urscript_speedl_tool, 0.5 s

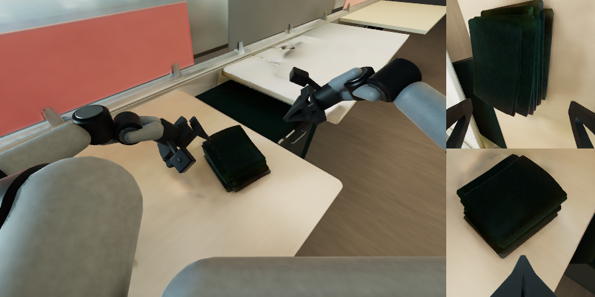R 179 346 472, -69 71 16, 22 -1 97, 0. L -82 393 397, 57 78 27, -70 63 -33, 89. Base. Camera 546, -2 70 71, 100 2 0

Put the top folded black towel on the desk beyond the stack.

speedl(in_tool([0.000, 0.000, 0.000, 0.00, 0.00, 0.00]), a=5) # right
rq_move(255) # right
speedl(in_tool([0.000, 0.000, 0.000, 0.00, 0.00, 0.00]), a=5) # left
rq_move(3) # left
set_base([0.018, 0.020, -0.023])
